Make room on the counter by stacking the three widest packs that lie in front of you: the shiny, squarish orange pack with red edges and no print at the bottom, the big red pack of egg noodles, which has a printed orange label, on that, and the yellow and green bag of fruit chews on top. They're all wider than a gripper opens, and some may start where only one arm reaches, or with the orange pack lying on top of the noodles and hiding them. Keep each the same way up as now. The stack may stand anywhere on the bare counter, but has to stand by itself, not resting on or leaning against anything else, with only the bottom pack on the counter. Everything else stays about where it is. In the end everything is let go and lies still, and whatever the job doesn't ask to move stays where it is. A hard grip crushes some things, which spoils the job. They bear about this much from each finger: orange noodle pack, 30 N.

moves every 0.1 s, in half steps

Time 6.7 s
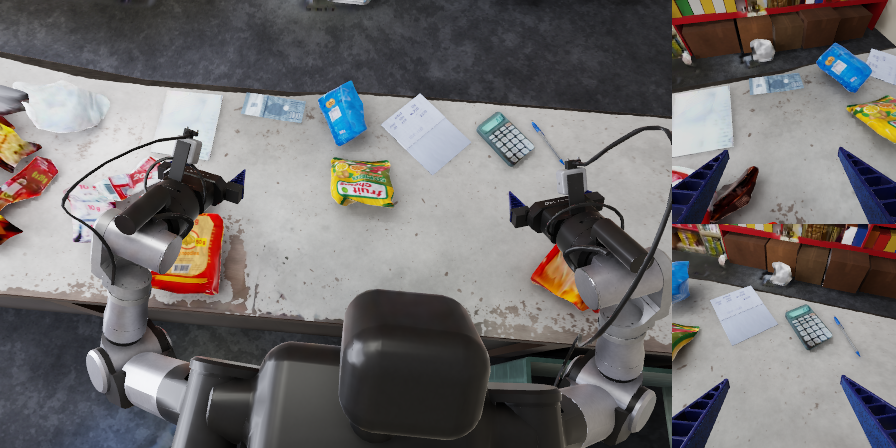C572 R606725344486558580598496520104e626727246 L447727357528556578595497468104e414730260

R506500496498506502500 L496500496498496498500
R512500493496510506500 L492500495496494496500
R523498484493520511500 L481500489491486493500
R533498480491528515500e523474484 L475498486487480489500
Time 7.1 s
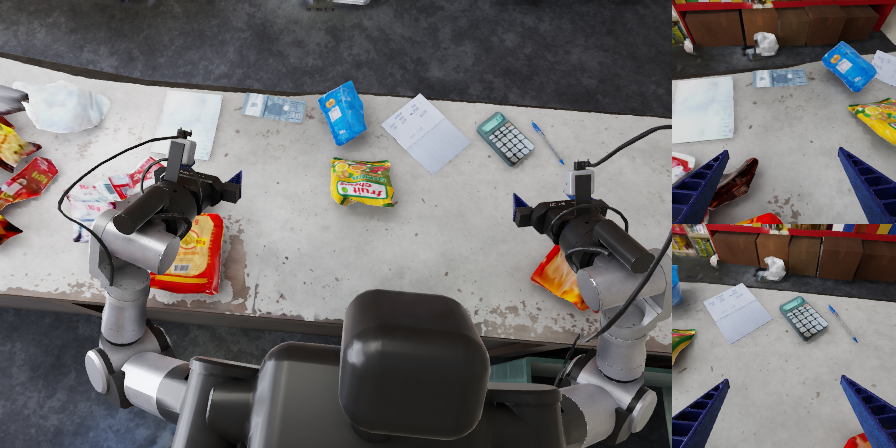C572 R609726341490561579600503509104e627726246 L445728355525559577597491476104e413729260

R537496477491530515493e531464478 L473496484487480489494
R536500473489530515493 L473496482487480489494e475474492
R536500473489530515492 L473498482487478489494e469468486
R536496475489530517500e525464484 L471500482487478491500
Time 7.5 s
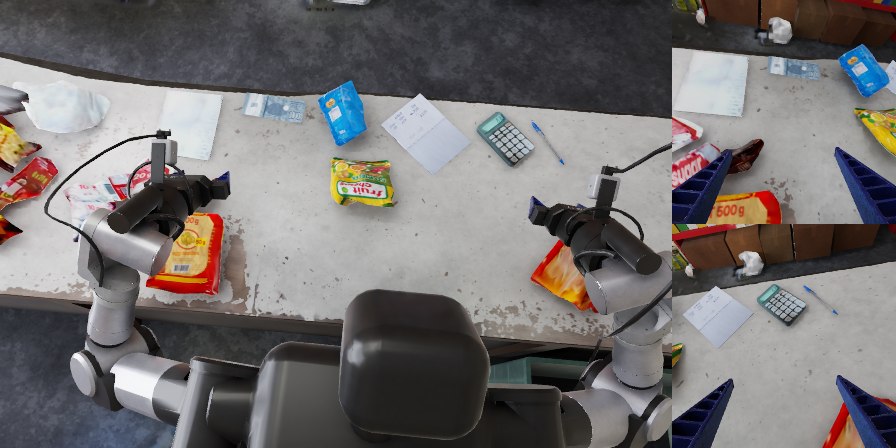C572 R616726336500566575598515486095e631721243 L439728351518565574598481493097e409724259

R536496475489532517494e531454478 L471502482487480491495
R540500475489532515500 L471500482487478489500e473466488
R538502473489532517495 L471498482485478487495e467456484
R538498473489532517500e521458483 L469500482485478489500
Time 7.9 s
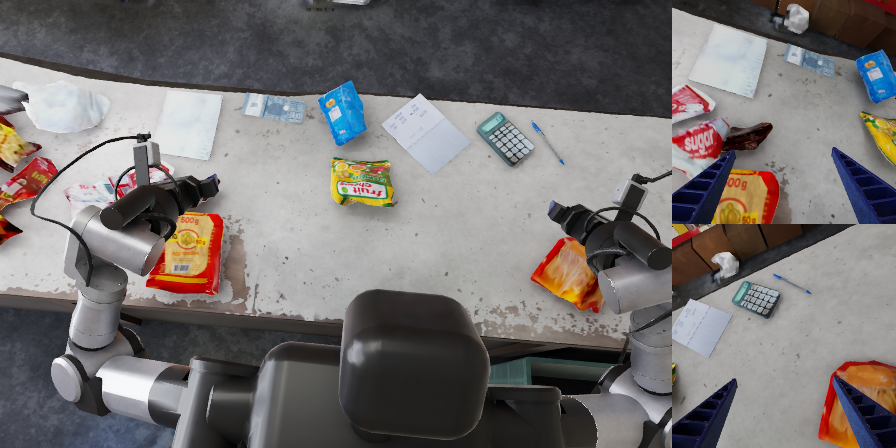C572 R624726331508573568589525462089e635714241 L434728347513571570596473510091e404718257

R536496475489532517494e524446476 L469502482485478489500
R540500475487532515500 L473500482485478489500e477460484
R538502475489532517494 L471498482487478489495e470450478
R536498475489532517500e513460483 L469502482487478489495
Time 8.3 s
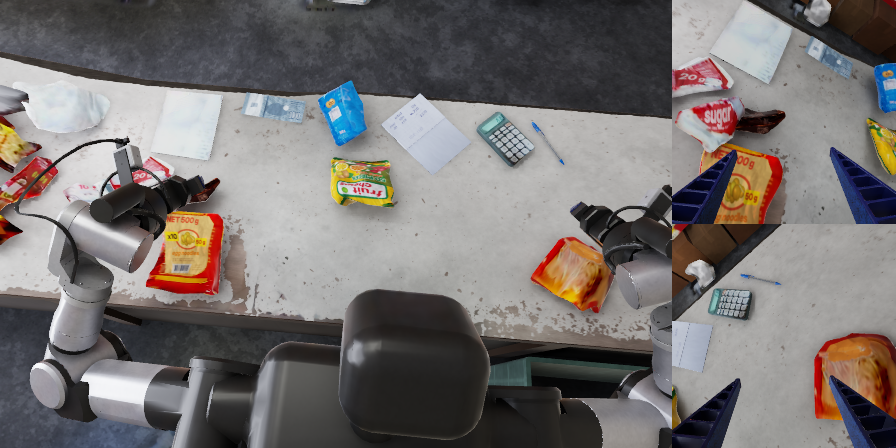C572 R631726325514580559574531440082e639706238 L428728344509577564590467528087e400711255

R536498473489532517495e516448477 L471502482485478489494
R540500473489532517500 L471500482485478489500e483456485
R538500473489532517494 L471498482487478489500e479450479
R538498475489532517500e509456487 L467500480485478489500
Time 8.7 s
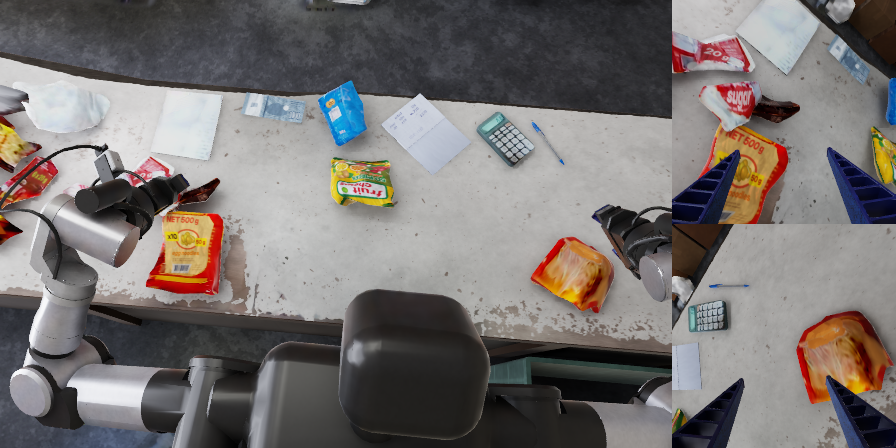C572 R638726320516586549554534423076e641699236 L422728340506582556582464545083e397704252

R536498475489532517494e509448481 L471500482485478487495
R540500473487532517500 L471500482487476487495e489462487
R538500473487532519495 L471498484487478489494e487454481
R538498475489532519500 L469500482485478489500
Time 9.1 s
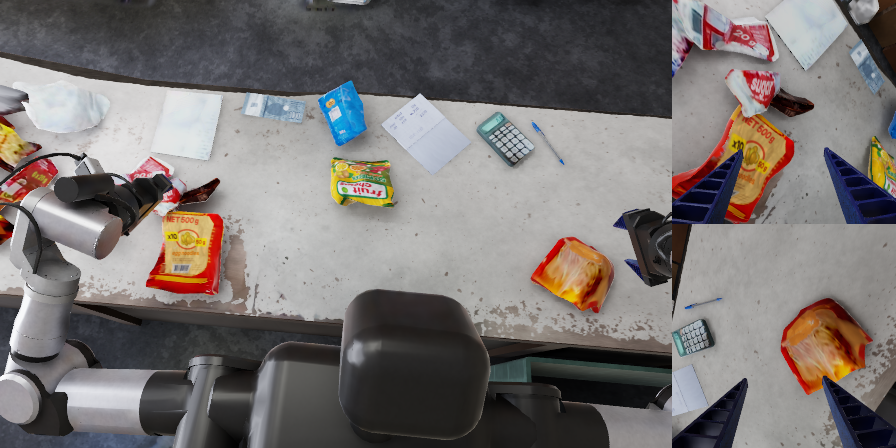C572 R646726314514592537530532410070e642691234 L417728336505587549570462561076e396697250

R536504475489532517495e503454486 L471504482485478489500
R534508474489532517500e503448482 L471508480485478489500
R540524471487534517500 L471520482485478487500e495470482
R538538473487534517500 L471532482487476487500e494472476
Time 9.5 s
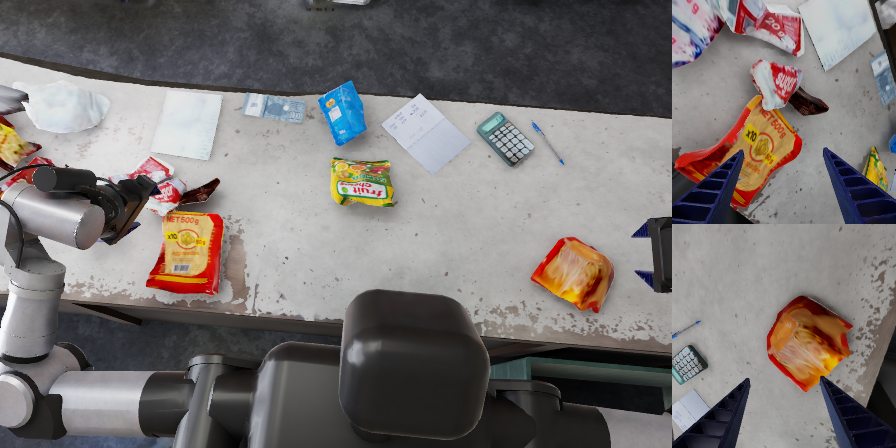C572 R653730309510596527504527404066e643684232 L411731332506591540556463574076e395694249

R536552473487532517500 L467544480485476489500
R534556474489532519500e499484492 L471548480485478489500
R534558472489534519500e500478494 L473550480485478487500
R540558469487534517500 L475550480485476487500
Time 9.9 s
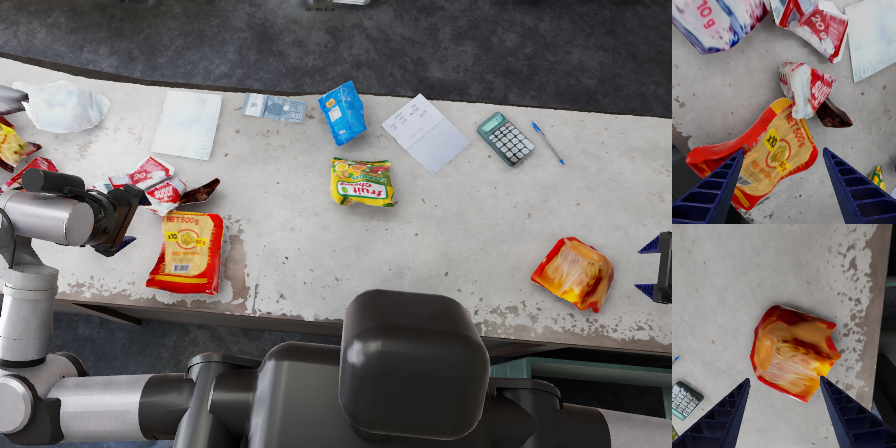C572 R660741304502598518479518404066e643682231 L406740328508594532540468586076e395693246

R536556471487532517500 L475548482485478487500e497488492
R532548476489528515500 L477544484487480489500e497484492
R523532484493520511500 L479532485490486495500
R519526489495516508500 L485526489492488495500
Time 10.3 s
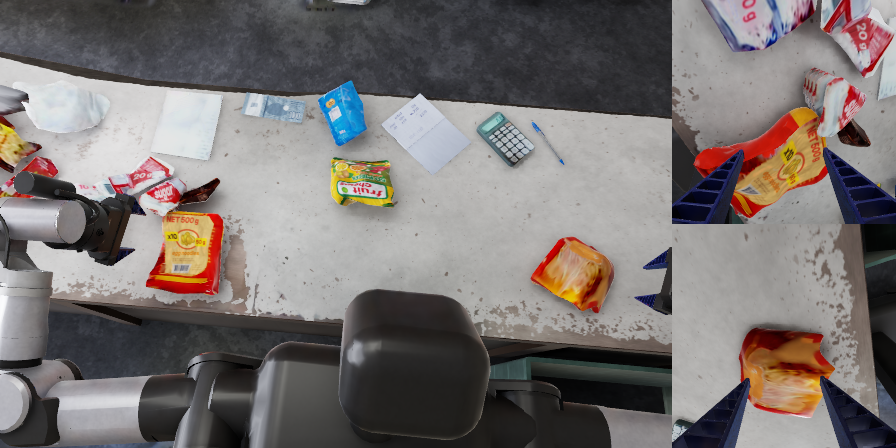C572 R665750299495599511461508408066e643683234 L401748325511596525528473592076e395692245

R517524491494514506500 L487522493494490494500
R515522491496514506500 L489520493494490494500
R512518493496512506500e499498510 L492516495496492496500
R508514493496510506500e499496510 L494512496498494496500
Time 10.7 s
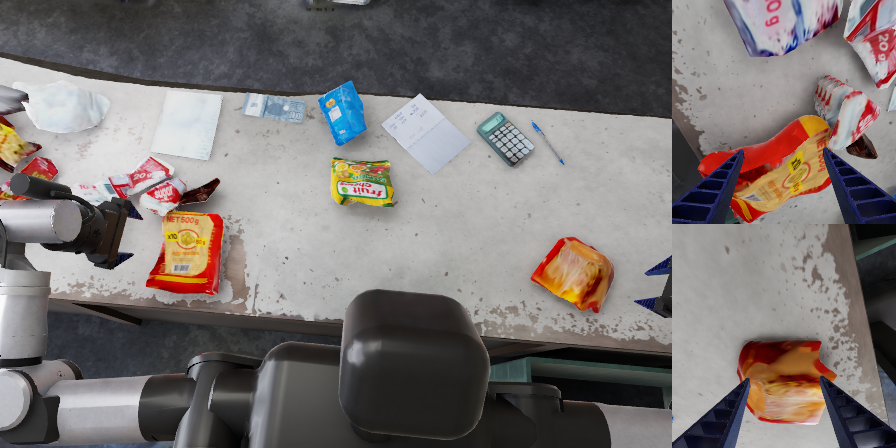C572 R668754297491599508452503412066e642684237 L399751324512597522521476595076e395692246

R510508495498506502500 L496510496
R506508498500504502500 L496508496498496498500
R504510498498504502500 L496508496498496498500e498490500
R506510498498506502500 L496508498498496498500
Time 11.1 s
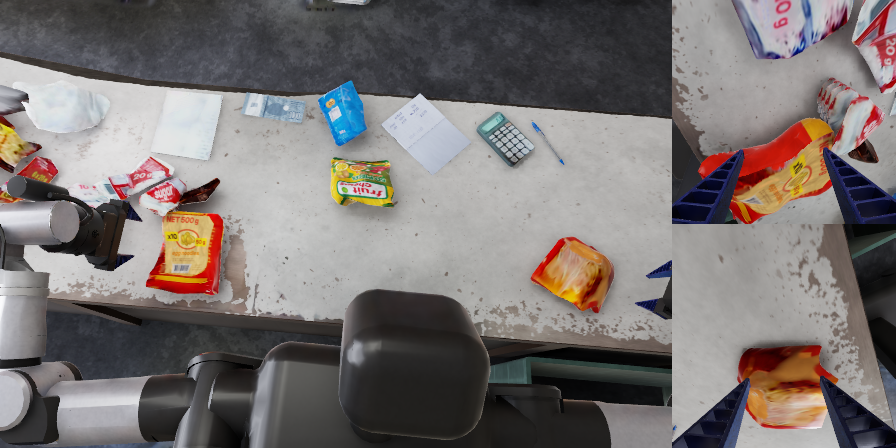C572 R669756297490599508449502414066e642684238 L399753323513597522519476595076e395692245

R506508498498506502500 L494510496496496498500
R506508496498504502500 L496508496
R504504498 L498504500
hold
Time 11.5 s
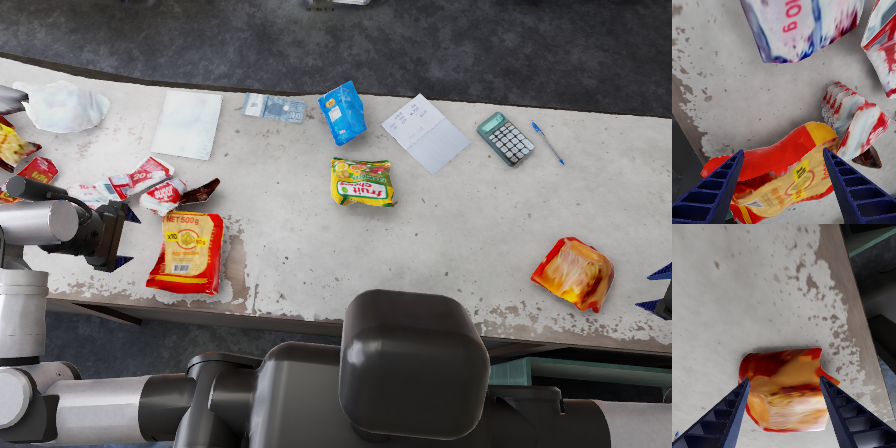C572 R670757296489599507447500415066e642685239 L398754323513597520517478596076e395692246

hold
hold
hold
R498516500 L504516498500496500500
R494532500 L508530497500494502500
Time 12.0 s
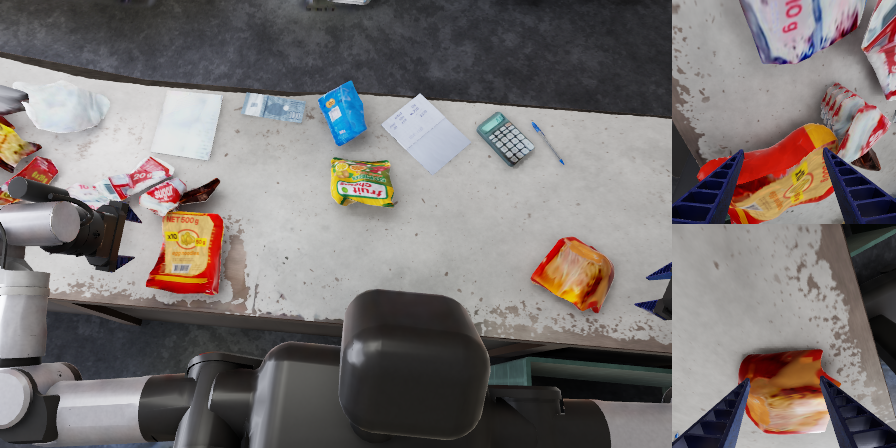C572 R670759296489599507447500415066e642687239 L398756323513597521515477596076e395693245

R494554498 L510554493
R496568498 L510566495500496502500
R496556498 L508556493
R494550502 L510550495
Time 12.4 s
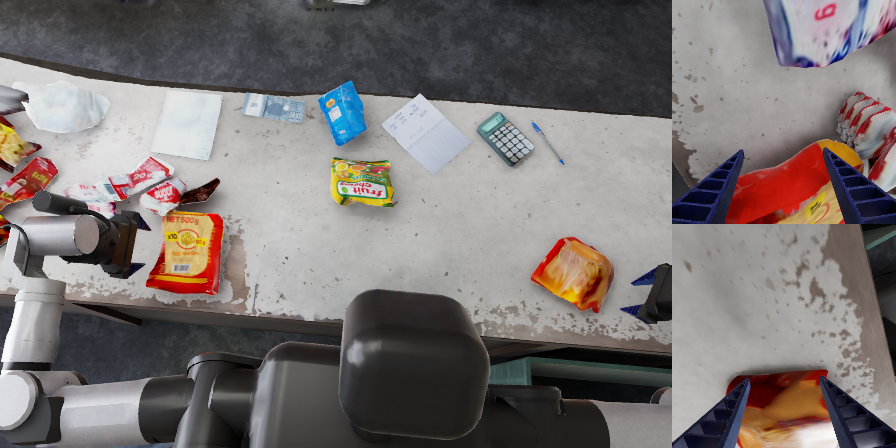C572 R669770296489599507447500415066e642692239 L400767322511597522513477596076e395697243

R493554509 L508554499
R481540511 L518538497
R475516518 L522516496
R470502524502494500500 L528504498
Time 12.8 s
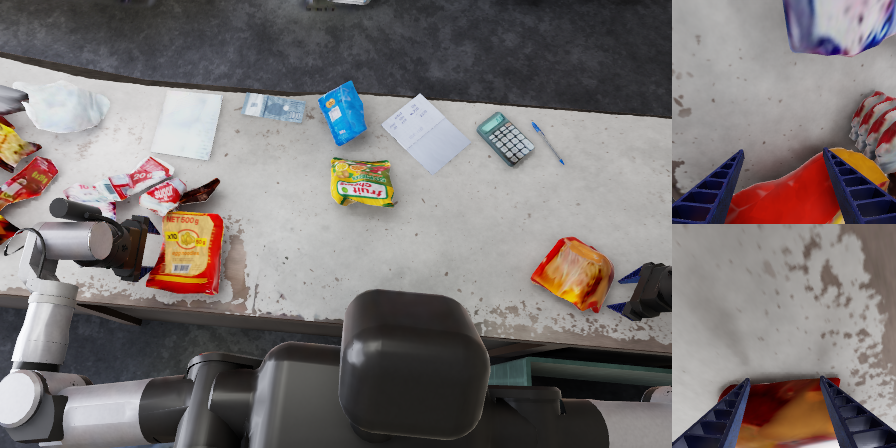C572 R665777298489599507448500415066e641696240 L403773322511597522513477596076e396700243

R464502527500490502500 L532504496
R455500539500480500500 L538502495
R447500546500472500500 L544502495
R439500550502468502500 L546502495498500498500
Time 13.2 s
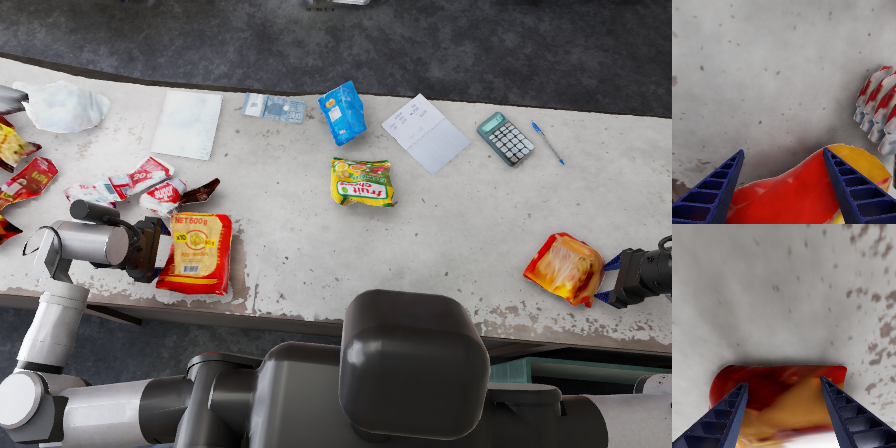C572 R656777306488599505461500408066e640698245 L410774321511597521512477597076e396700243

R441500548500468502500 L546500495
R439500544500470502500 L546500495
R435500541500472502500 L546500497498500498500e502512504
R432500533500474500500 L548502499e503514510
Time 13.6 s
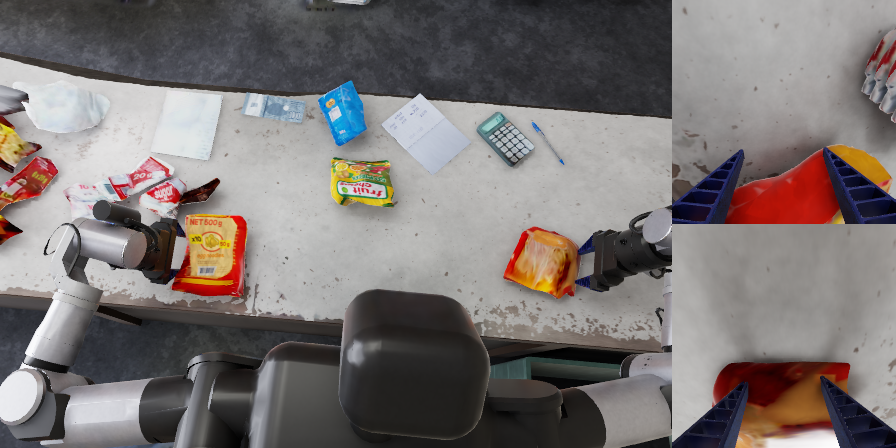C572 R645777314487599502481500402066e638701252 L419774321512597520511478597076e396701244

R428502529500474500500 L550500499498502496500
R428502525500474502500 L550500497496502494505
R427502523500474502500 L548502499496500494505
R427502517500478500500 L548502499496502496506
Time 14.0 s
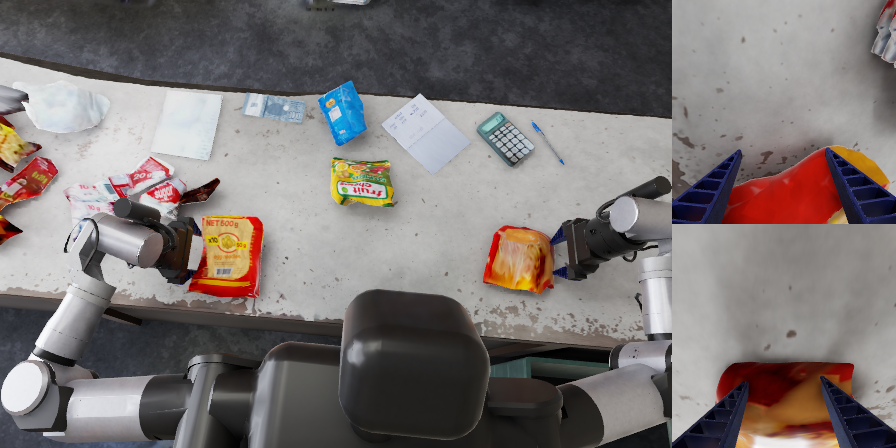C572 R631777320487599500498500400066e636703257 L428774321515597518511480597080e397703247

R425502511500480500500 L550500499498502496500
R424500507500482502500 L550500499498502496505
R424500505500484502500 L548502499498502496500
R424502503500484500500 L548502499498502496500
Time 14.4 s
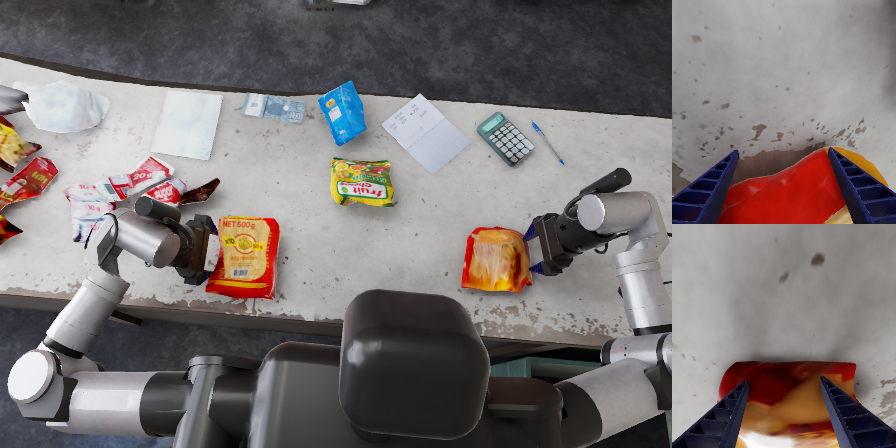C572 R616777321487599499509500400066e634705259 L438774321518597516511482598085e397705250

R424502501500484500500e493498517 L550500497
R423502495498488502500e495496514 L550500497498502498500
R425500491498490500500 L550500497
R423502491500492500500 L548500497
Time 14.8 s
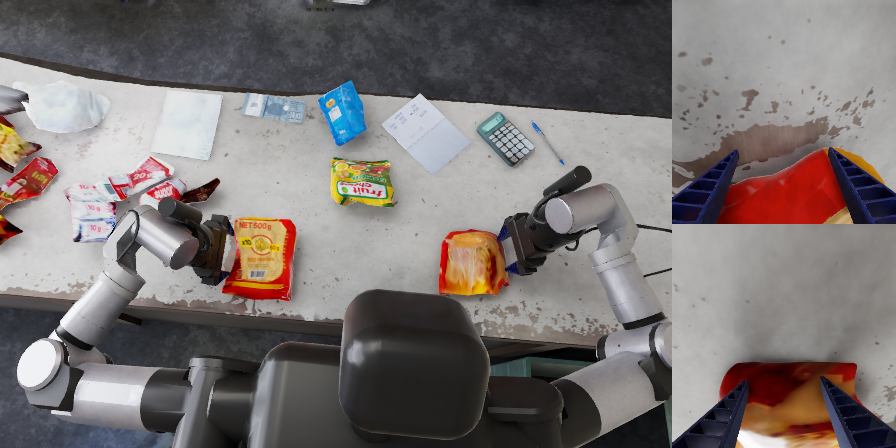C572 R602777321487599498516500401066e632706262 L447774321519597515511482598085e399707254

R423502489500492502500 L550500495
R425502487500492502500 L550500495
R425500485 L550498495
R427500485 L548498495500504500500
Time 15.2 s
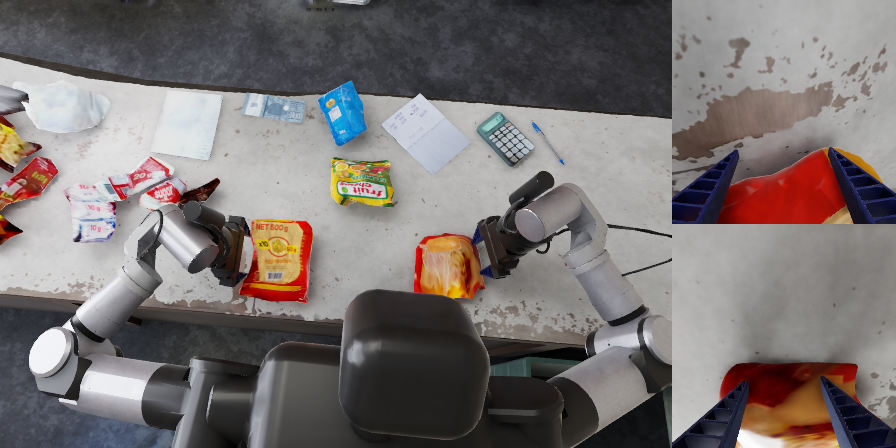C572 R587777319487599497519500402066e630708265 L457774320519597515511482598085e401710259

R435500484e491500517 L544500497
R453500489e495492512 L530500498e513520515
R463502491 L524498496
R467502490 L522498496
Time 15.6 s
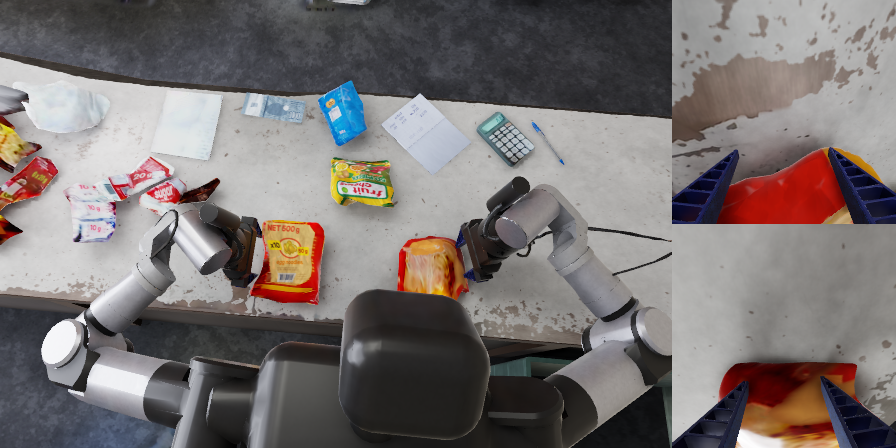C572 R578777317487599497520500402066e628709268 L463774320519597515512482598085e403713262

R465502490 L522500498
R473500492 L518500497
R478500494 L514500497
R484500495e501490508 L510500497
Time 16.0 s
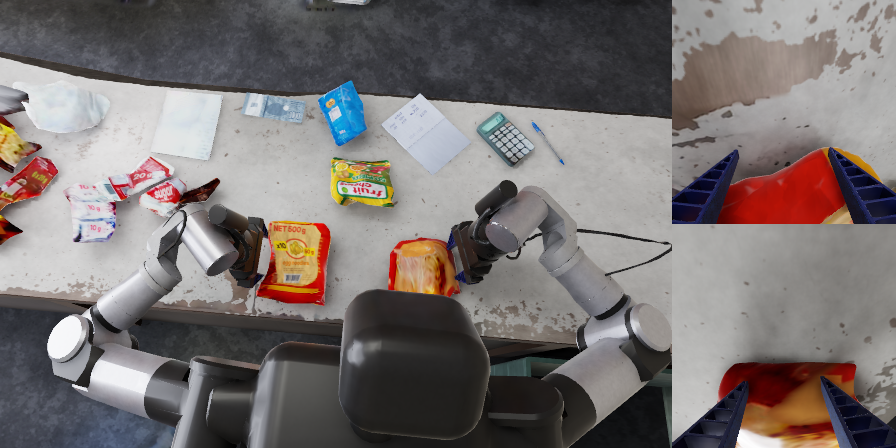C572 R574777316487599497520500402066e627710269 L466774320519597515513482598085e404714264

R486502495e501488508 L510500497
R488502495 L510500497
R486500495 L510500497
R486500495 L508500499
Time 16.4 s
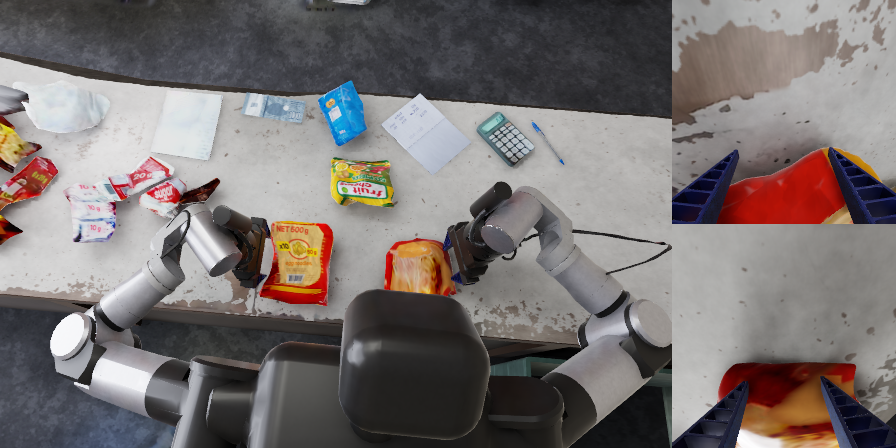C572 R572777316487599497520500402066e627708270 L467774319519597515513482598085e405715264

R486502495 L508500499
R490502497 L506500498
R494502496
R496500496
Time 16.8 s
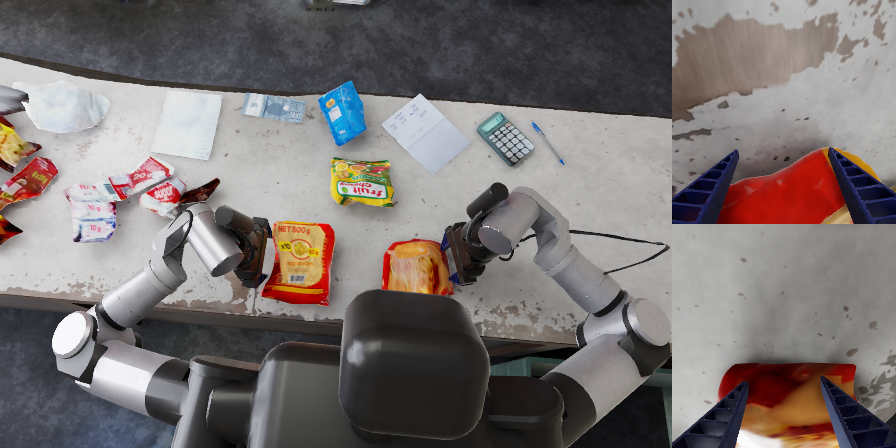C572 R570777315487599497520500402066e627709270 L468774319519597515513482598085e405715265

R498500496
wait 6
R508496501
R516492503
R515470509
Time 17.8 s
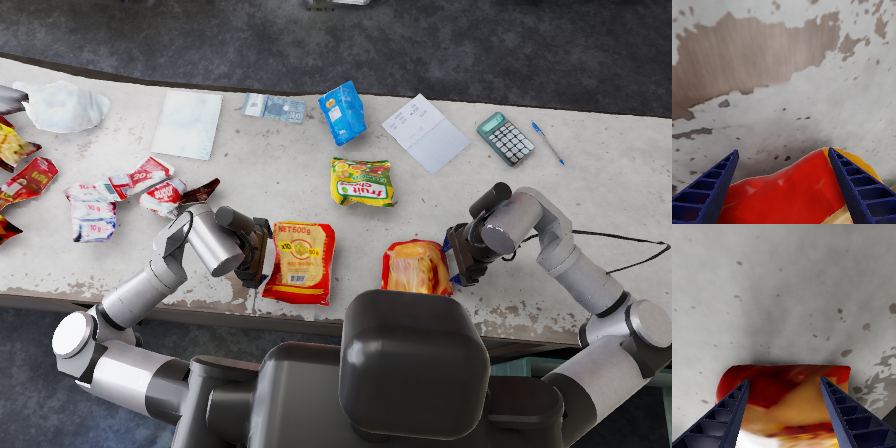C572 R572776314486599496521499402066e627708270 L468774319519597515513482598085e405715265

R509448511502504500500
R477446514506508504484
R451458511508510503484
R440466506506506506490e488486525
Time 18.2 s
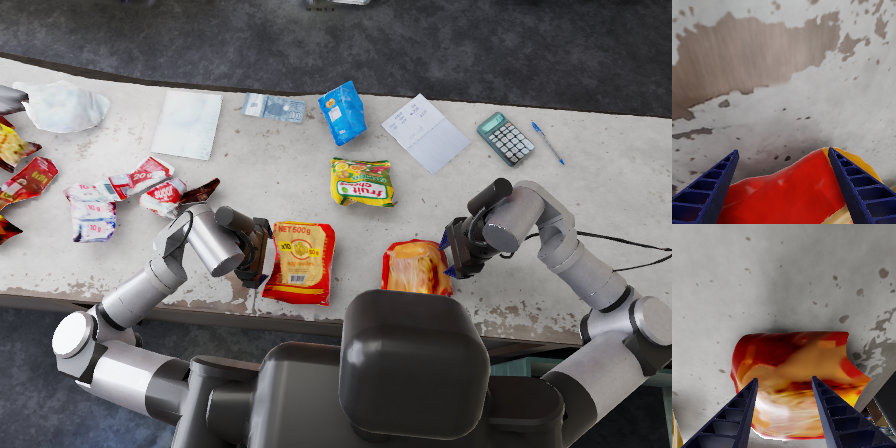C572 R565767316483599499515502401051e627705272 L468774319519597515513482598085e405715265

R438472508506506506481e486488527
R434480507506510504482
R428482507508510503490
R450486505506504504500
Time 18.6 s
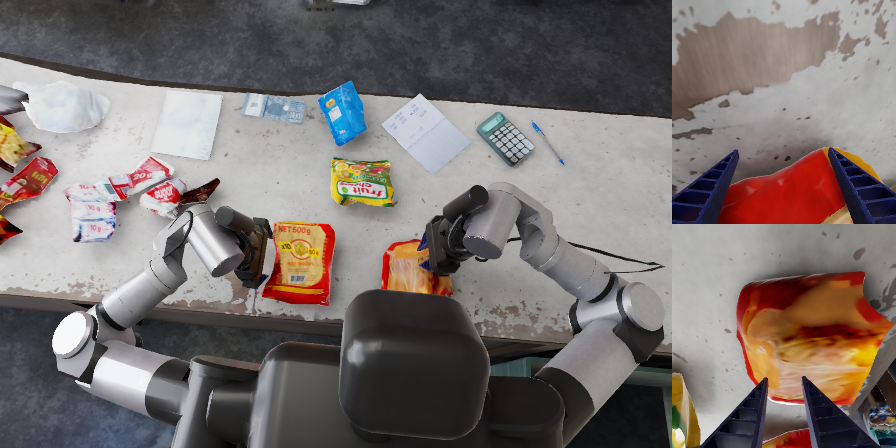C572 R552763316480598504508506400033e622705278 L468774319519597515513482598085e405715265

R450486505506504504483
R438484508506510506483
R426482507506508506490
R452486507506506504500
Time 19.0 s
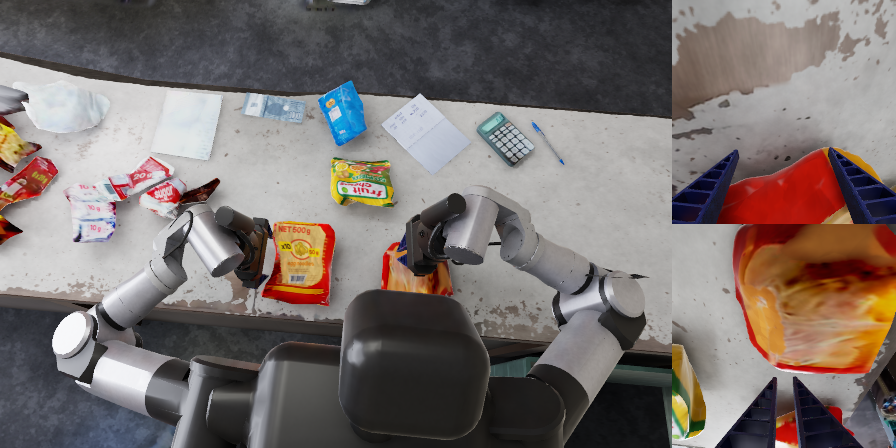C572 R540760317477597508502509400017e616707283 L468774319519597515513482598085e405715265

R452486505506506504491e476492524
R440484506506510504491e466494528
R426482507508508505495
R450488505506506504500
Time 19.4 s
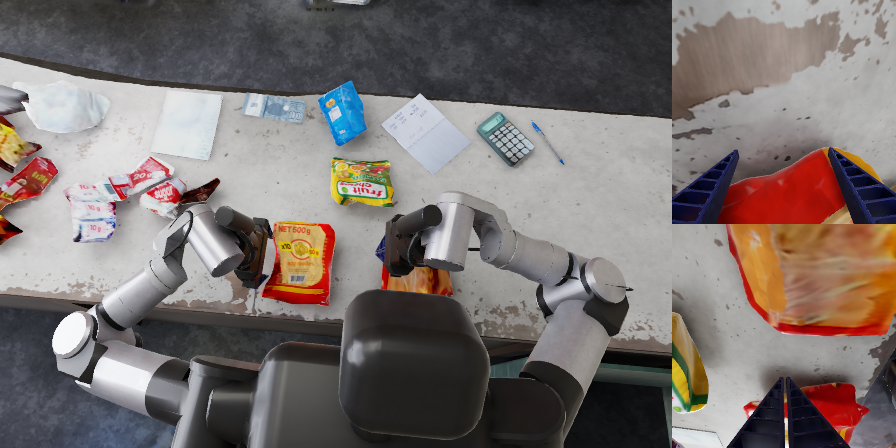C572 R528758317475596513495513401004e610707288 L468774319519597515513482598085e405715265

R456488505504506504500
R452486507504506504500
R452486505506506502500
R464490506506506502500
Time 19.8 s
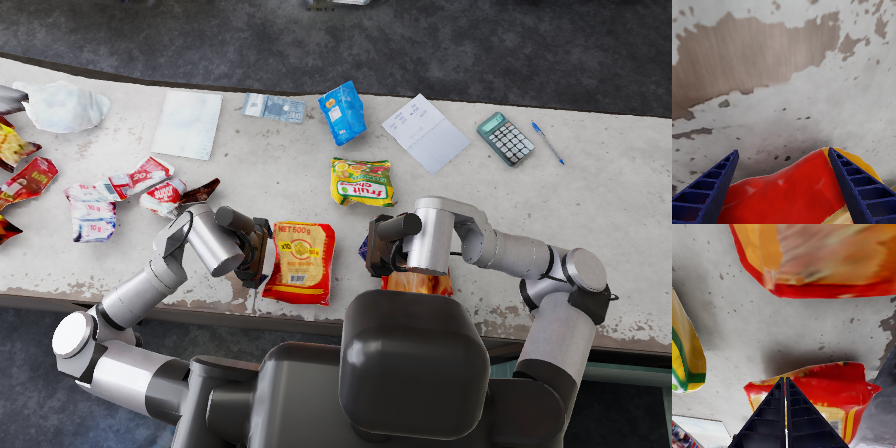C572 R519756318473595517490515402004e603707291 L468774319519597515513482598085e405715265

R470492506
R478492506502504502500e487484511
R482492507e491482511
R486494507
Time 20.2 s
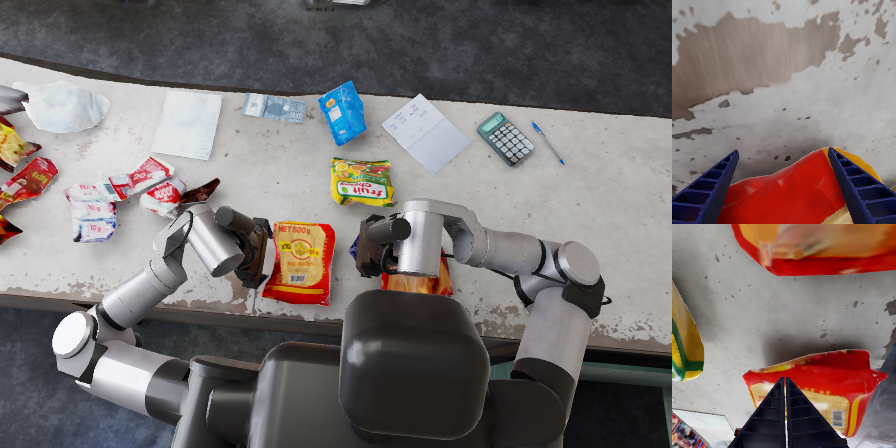C572 R515755318473594518489516402004e600706294 L468774319519597515513482598085e405715265

R486496505502502502500
R488496505
R488496505504502502500
R488494505
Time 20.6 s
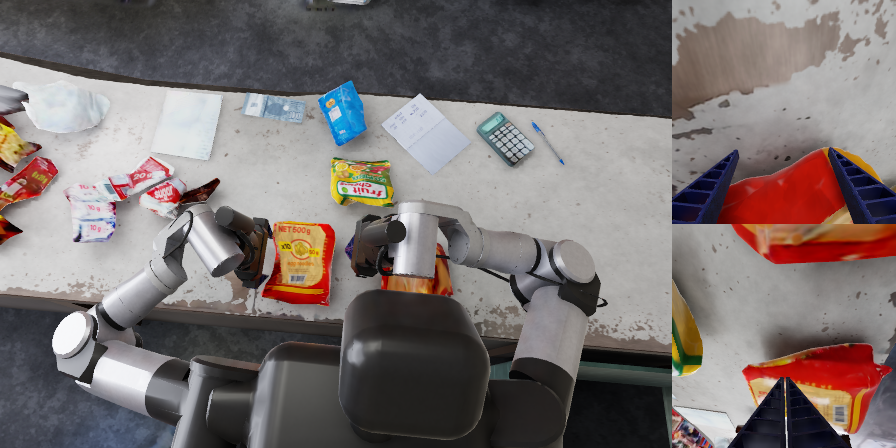C572 R513755318472594519487516402004e599706294 L468774319519597515513482598085e405715265

R488494505502502500500
R492494505
R498496506
R500498506
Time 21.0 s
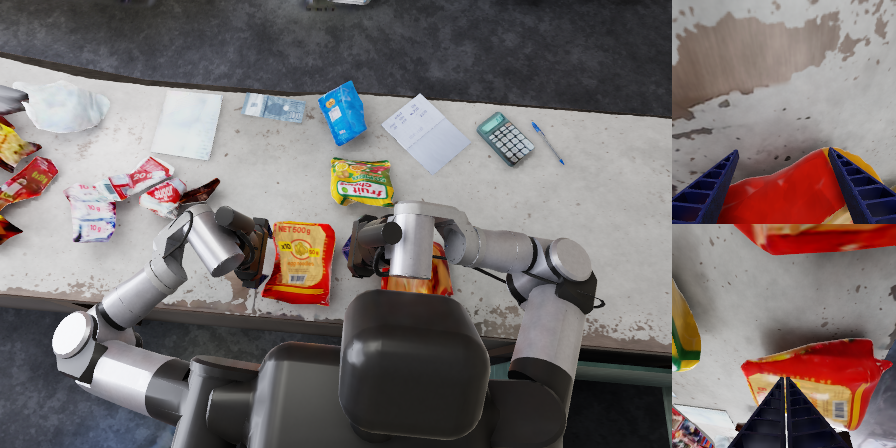C572 R511754318472594520487516402004e597706295 L468774319519597515513482598085e405715265

R500498506
R500498506
R500498506
R500498504
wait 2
R494516502
R488532503
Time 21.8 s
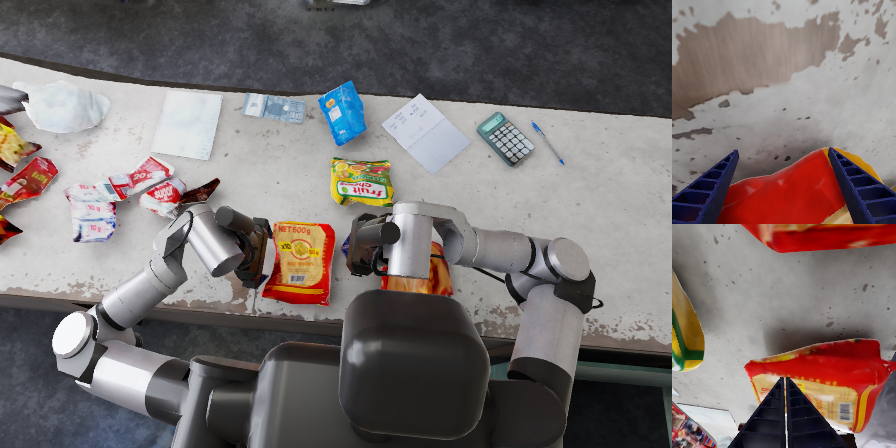C572 R510756319472594521486518403004e597707295 L468774319519597515513482598085e405715265

R490558499
R492570499 L500502500
R496560496
R496558496 L500504500
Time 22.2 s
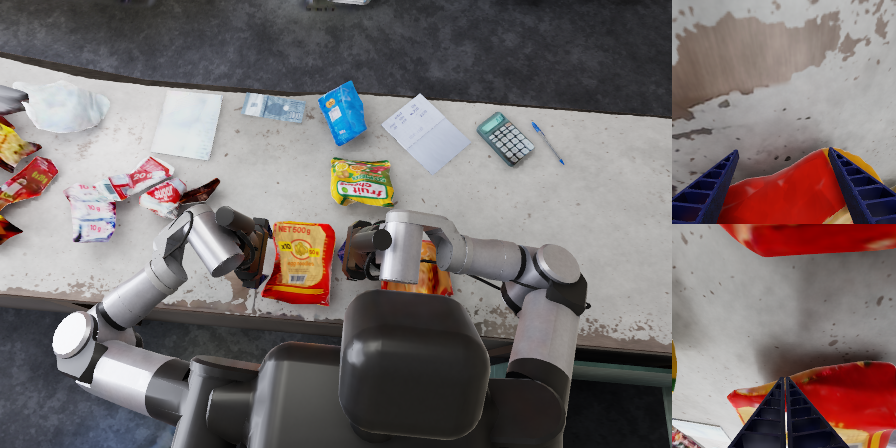C572 R509767319472594521486518403004e596713293 L468775319519597515513482598085e405716265

R496566498 L500504500
R490552495e491536485 L504504502
R482528497e481526493 L506502502
R478508500 L510500501
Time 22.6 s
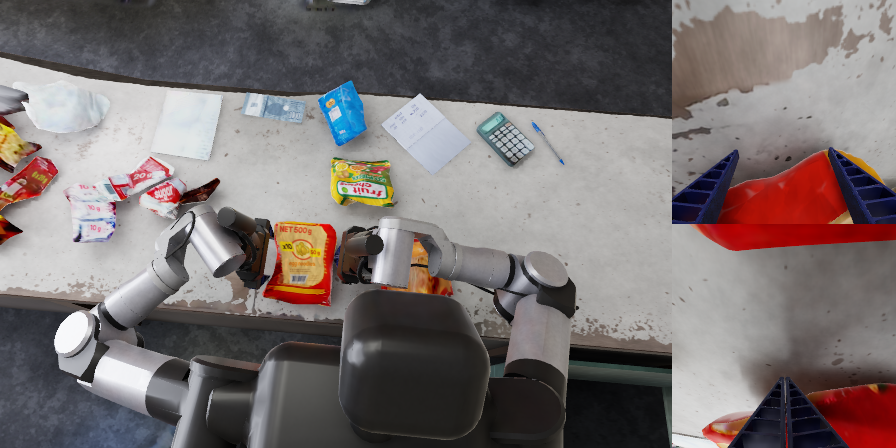C572 R506775319472594520487517402004e593718291 L469775319519597515513483598085e406716265

R482502501 L512498501
R484498501 L514498499
R480496501 L518496499
R478488498 L520488499
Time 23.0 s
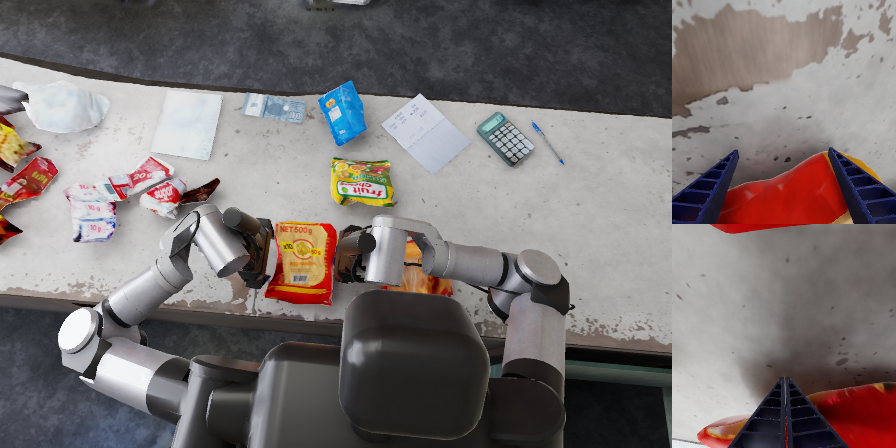C572 R505776320475595520486517403004e591718292 L469775319516598515512483598085e407716267

R478478496 L520482499
R478456496500498506500 L520460499502504494500
R476436498503498508500 L520442501502504494500e491464521
R476436500503498508500 L518444503502504494500e491460521
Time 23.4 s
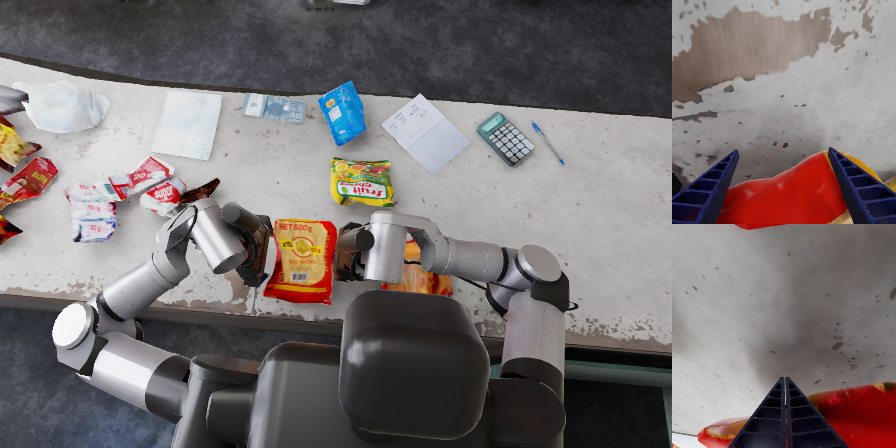C572 R505770320476595520485517403004e590715293 L469768319516598514512484598085e406713269

R478448500503498508500 L520456503502504494500
R478466500503496508500 L520474501502502494500
R478478498503496508500 L520486499502502494500
R478484496501498508500 L520492499502502494500
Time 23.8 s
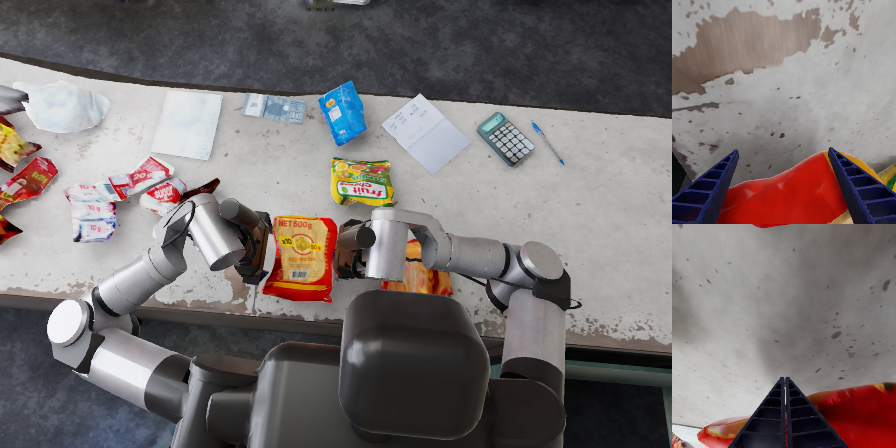C572 R506767320476595520486517403003e590713294 L469765319516598514512484598085e405710271

R478486498501498508500 L520492499502502494500
R476486498501498508500 L518492499502502494500
R476486498501498508500 L518494499502504494500
R476486498501498508500 L520494499502504494500
R478486498503498508500 L520494499502502494500
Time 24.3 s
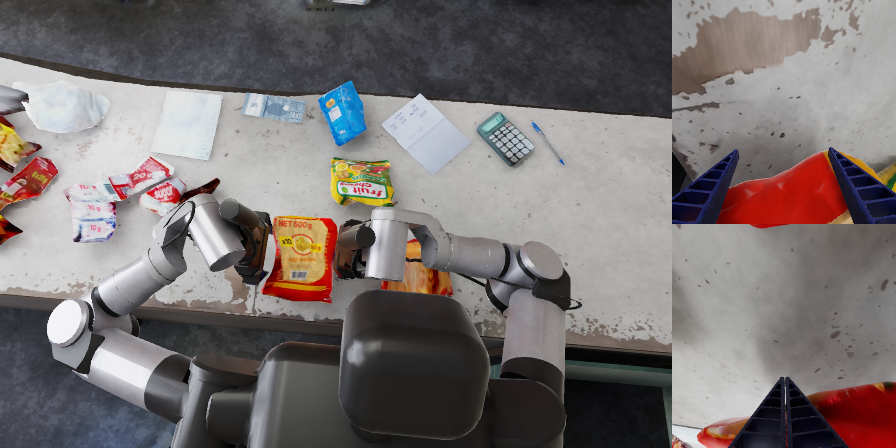C572 R505767320476595520485517403003e590713294 L469765319516598514512484598086e405710271

R478486498503496508500 L520494501502502494500
R486484497503496508500 L528492500502502494500
R494482496503498508500 L538490497502504494500
R514480493503498508500 L556488496504504494500
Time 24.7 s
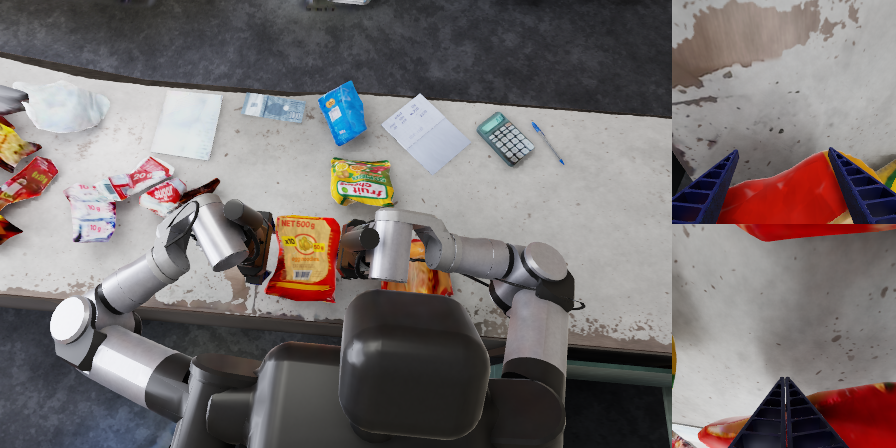C572 R508766320476595521485518403003e593713293 L472764319516598515512483598086e407710273

R530478492503498508500 L574486495506504494500e523500541
R539476491505496508500 L586482494506504496500e532496554
R543474491507496510500 L590482494506504496500
R525478490505496510500 L572484493506504494500
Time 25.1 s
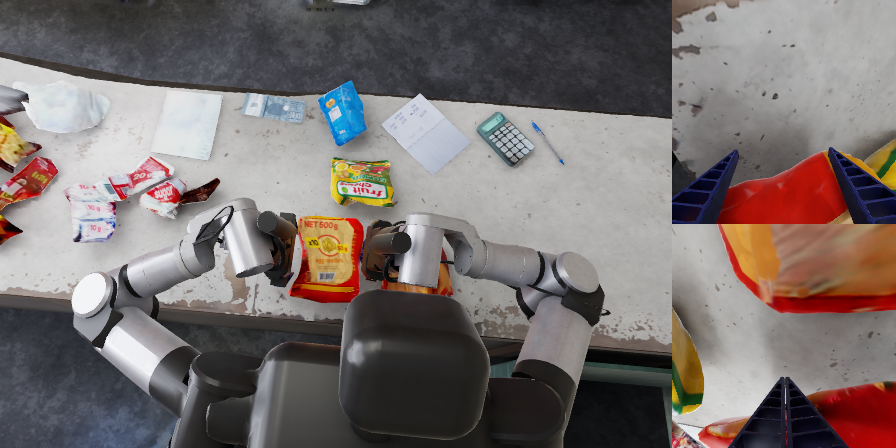C572 R521764319476594523485520403003e604712289 L485762318516597517512481597086e413711282

R523478490503496510500 L572484493504504494500
R536474492505496510500 L582482494506504494500e544488553
R524476492505498508500 L572484495506506494500e533476546
R524476492505498508500e536502469 L572484495506506494500
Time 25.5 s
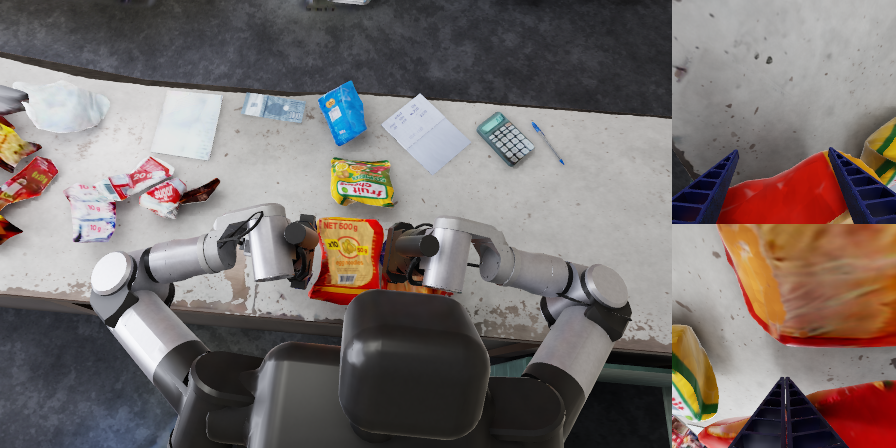C572 R531762318476594525485522404003e614710283 L495761317516597520512478597086e420710290

R536476492505496510500e547498459 L584482492504504494500
R524478492505496510500 L574484493504504494500
R522478494507496510500 L572484495504504494500e545474541
R534476494507496510500 L584482492504504494500e555466546
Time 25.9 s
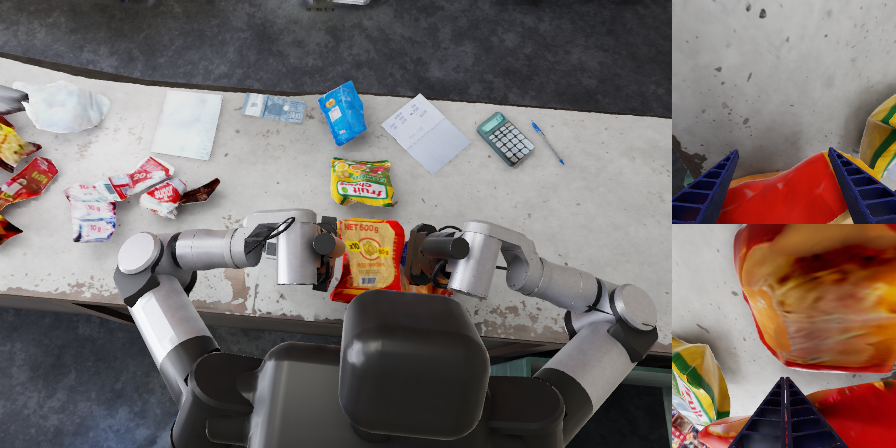C572 R543760317476593527486524404003e623708275 L507759316515596521512477597086e430708298

R524478494505498510500 L574484495506504494500
R524480494505498510500 L574486495506504494500
R534482492505496510500 L586488492504504494500e564478534
R522482494505496510500 L572490493504504494500e548468529
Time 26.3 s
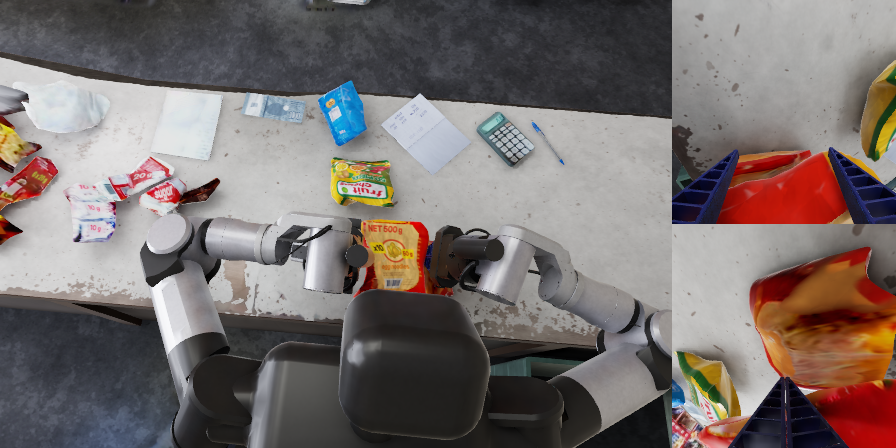C572 R555759316476593529485526405003e632703265 L518758316515596524512474596086e442705305

R514488495505496510500 L564494496504504494500
R514494495507496508500e521492456 L566498493501504492500
R514494493505498508500e519494459 L564500494501504492500
R500492496505496510500 L550496495504504494500e529478512
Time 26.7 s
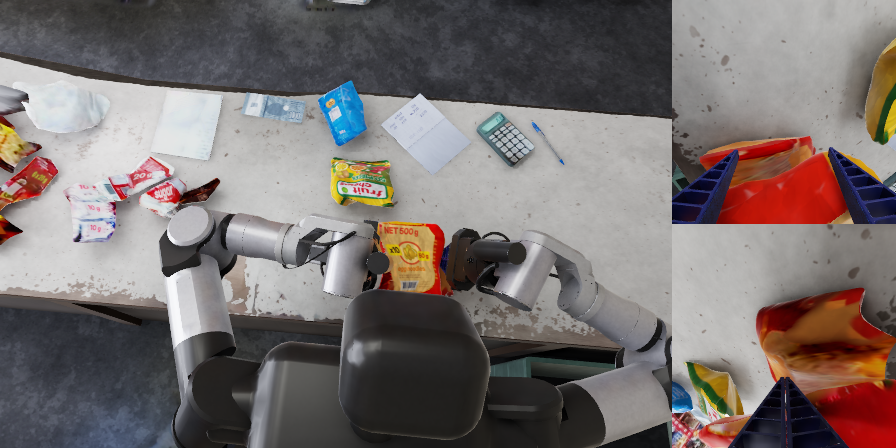C572 R563760316477592531486528405003e637700257 L526759315515595525513473595086e449704307

R494494496503496510500 L544496495502502494500e525472512
R492494497503496510500 L542498495502504494500
R490496497503498510500 L542500495501502492500
R486494497503498510500 L538498495501502492500
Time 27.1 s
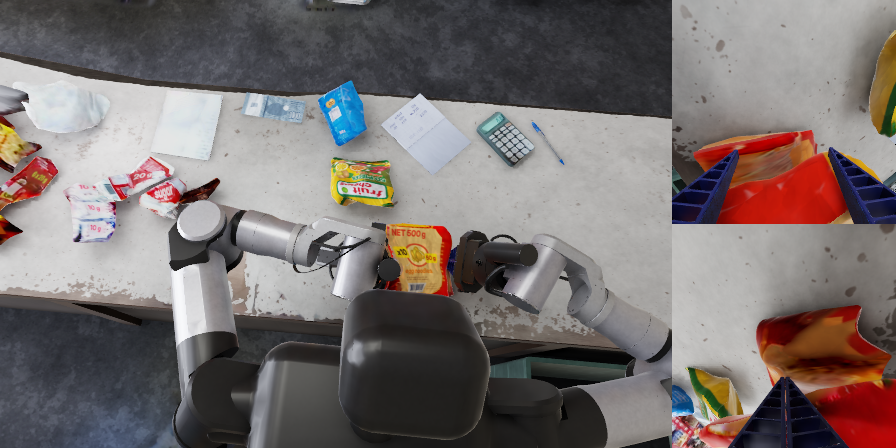C572 R566762315476592531486528405003e639698252 L530761315515595526513472595086e453701309

R484492499503498508500 L536496498501502492500e512484505
R482490499503496508500 L534494498501504492500e510480505
R482492499503496510500 L532494498501504492500
R482494497503498510500 L532496496499502492500
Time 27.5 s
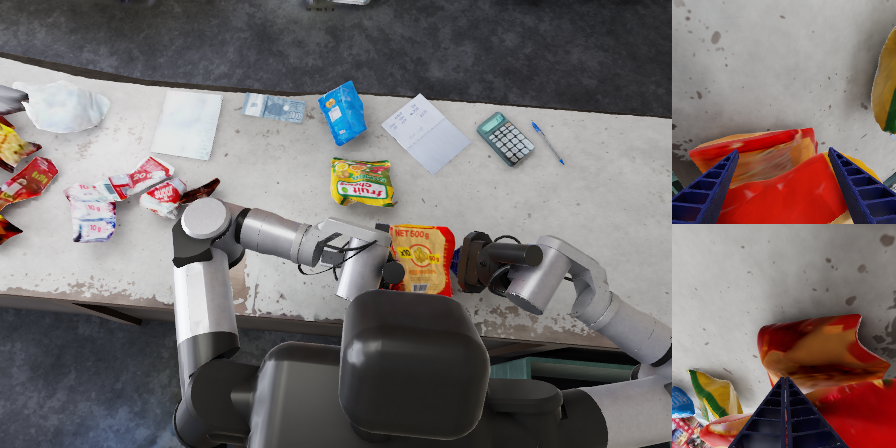C572 R568762315476592531486529405003e639697250 L532762315515595527513471595086e455699309

R482496497503498508500 L534496496499502492500
R478492500503496508500 L530492496501502492500
R476490500503496508500 L526490498501502492500
R474488498503498510500 L524488498501504492500
